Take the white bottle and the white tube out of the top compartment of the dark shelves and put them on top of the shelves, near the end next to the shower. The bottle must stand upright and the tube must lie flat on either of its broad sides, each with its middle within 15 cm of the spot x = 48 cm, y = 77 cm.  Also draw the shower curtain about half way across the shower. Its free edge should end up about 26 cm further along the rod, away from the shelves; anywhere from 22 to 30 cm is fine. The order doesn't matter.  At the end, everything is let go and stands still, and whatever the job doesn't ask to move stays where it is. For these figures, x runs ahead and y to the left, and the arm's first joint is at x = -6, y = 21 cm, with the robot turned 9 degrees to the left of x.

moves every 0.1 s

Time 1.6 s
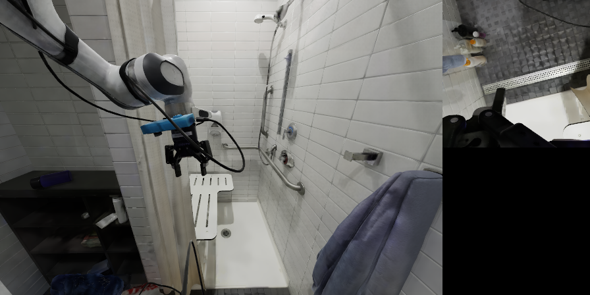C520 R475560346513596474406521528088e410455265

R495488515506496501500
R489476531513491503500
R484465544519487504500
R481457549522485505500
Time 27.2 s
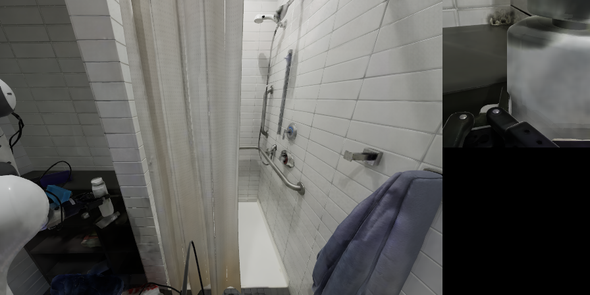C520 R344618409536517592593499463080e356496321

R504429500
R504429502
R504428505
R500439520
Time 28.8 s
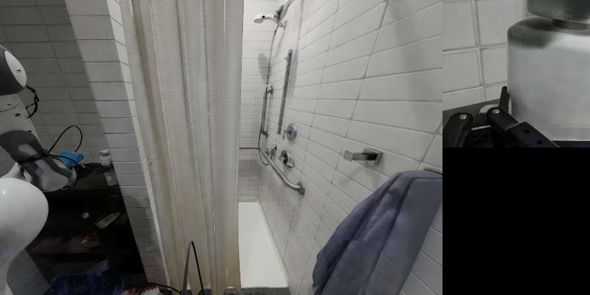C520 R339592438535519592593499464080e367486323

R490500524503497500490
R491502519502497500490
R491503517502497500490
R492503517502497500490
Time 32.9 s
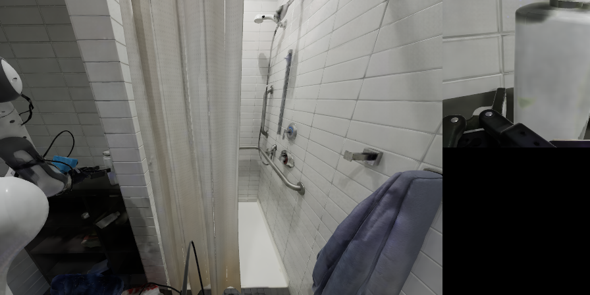C520 R330596432531518593595500469087e362489321

R478502415
R479520422497504501500
R480536433495505501500
R483555456492506503500
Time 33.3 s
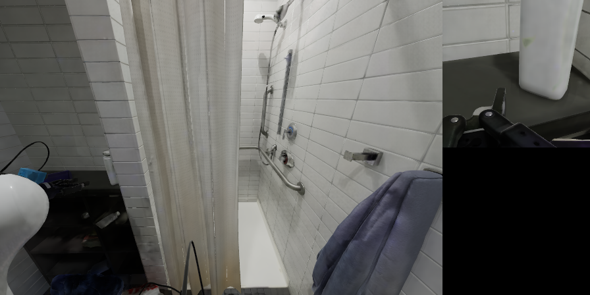C520 R321603408531522593595501469087e357488315

R484570476490507503500
R485583492488509504500
R481593501486509505500
R479598506485509506500
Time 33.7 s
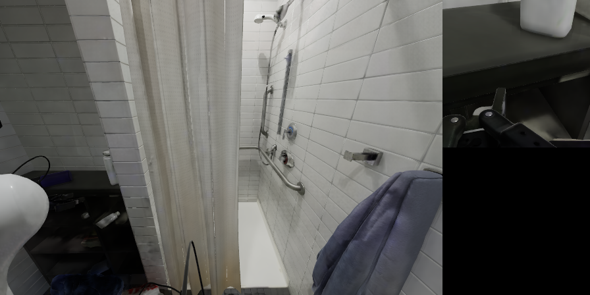C520 R317623402533533589594500465087e352499318

R479601508484509506500
R481601513483508506500
R483600517483507506500
R488592521484506505500
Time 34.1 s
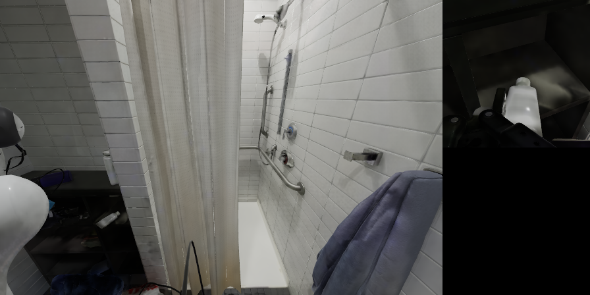C520 R313649404534546582592502461087e349517325

R491586524485505504500
R493574524486504503500
R494566522487503503500
R494553517489503502500
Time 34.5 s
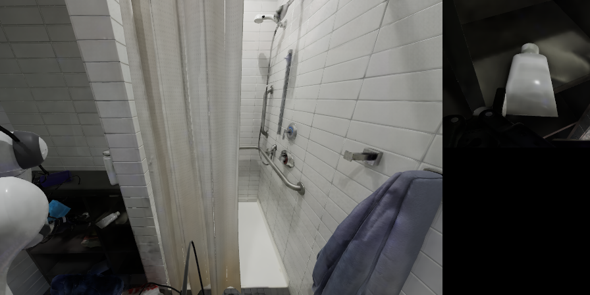C520 R312667410533556576591502459087e351532330

R495544514491503502500
R495531509493503501500
R495522505494502501500
R496516502495502500500
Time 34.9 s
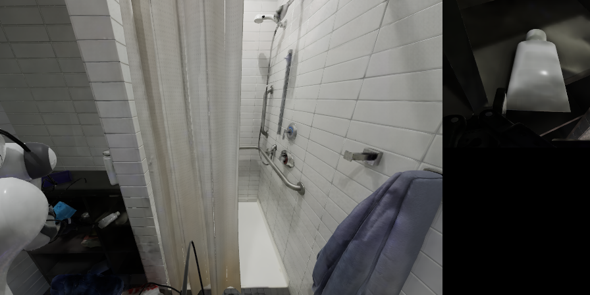C520 R311674413533559574591502458087e352540332

R498513501495502500500
R499512500495502499500
R500511500495502499500
R501510501496501499500
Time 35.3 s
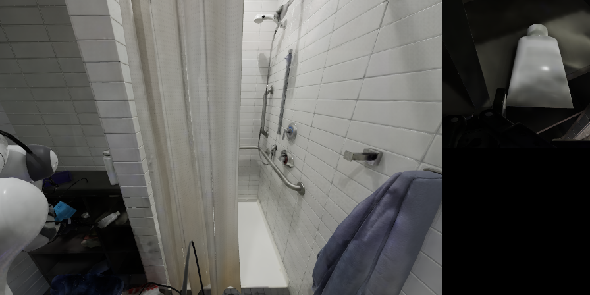C520 R310675413534560572590501457087e352541332

R501508501
R501505501
hold
hold
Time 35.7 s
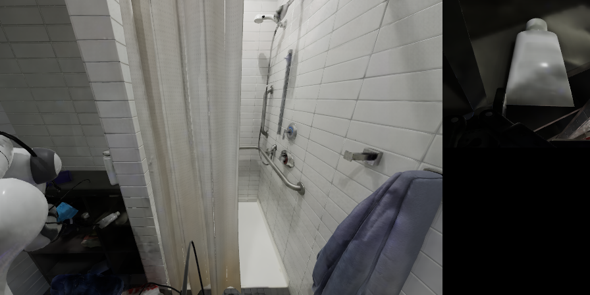C520 R311677413534562571590499457087e353544333

R499498499
R499498499
R500498499
R500498499
R500498499
R500498499
R500498499
R500498499
R502502507503495499500
R504507516506489498500
R506513524508484498500
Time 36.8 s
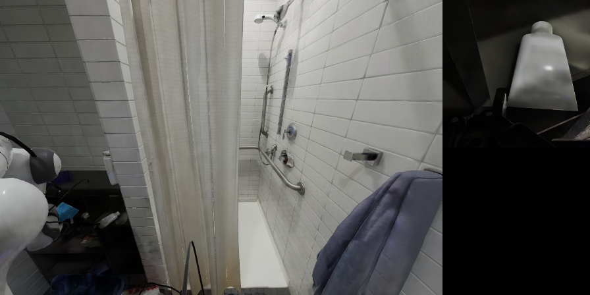C520 R311678415531560574593499462087e353544333

R508518526509483498500
R506517522508487499500
R502517519506491501500
R496514516505494502500
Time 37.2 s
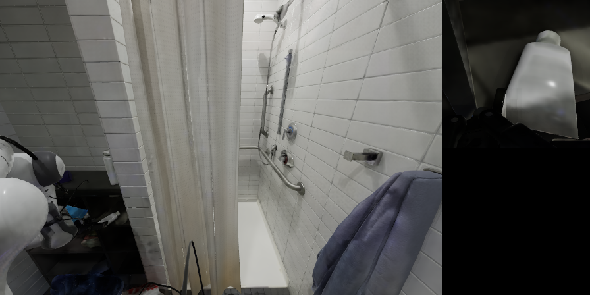C520 R315682421524556579596497473087e354548333

R494513515504496503500
R494512514504497503500
R496512513503497503500
R497512513503497502500
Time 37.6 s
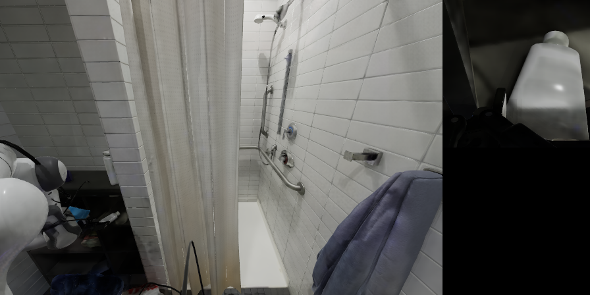C520 R314684423522555581597498475087e355553332

R498511512503498502500
R498511512503498502500
R498510510502498502500
R498508509502498501500
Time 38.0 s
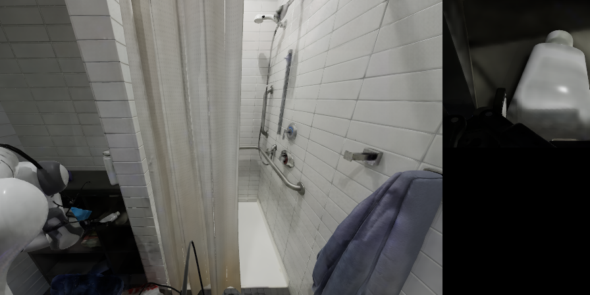C520 R314686425522554581597499475087e356556332

R498506507
R498505506
R499504506
R499504506
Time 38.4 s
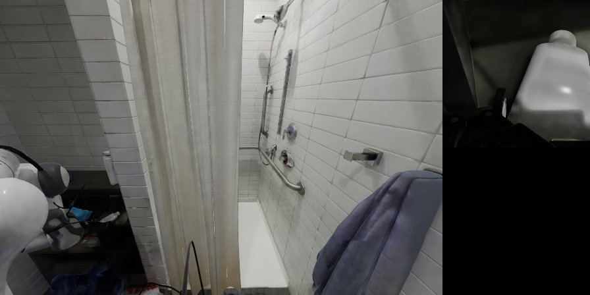C520 R314687426522553582597499475087e356557332

R499504505
R500503503
R500502502
hold
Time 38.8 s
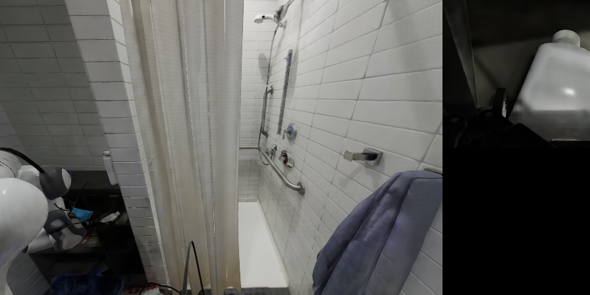C520 R314688427520553583597499476087e356559332

hold
hold
hold
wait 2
R501499499499500500460
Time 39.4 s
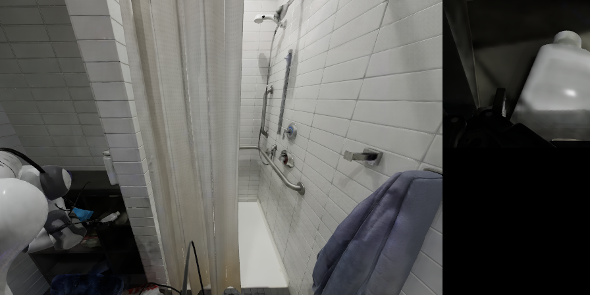C520 R314688427520553583597500476086e357559332

R501499499499500500460
R501499499499500500460
R501499499500500500460
R501499499500500500460
